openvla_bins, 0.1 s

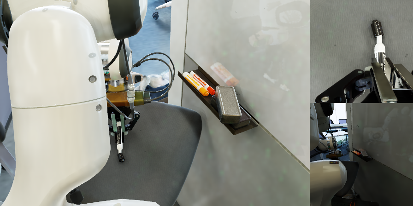R -110 109 1041, 2 92 38, -100 5 -6, 17. Camera 765, 0 -75 -66

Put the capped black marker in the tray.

128 128 128 128 128 128 0
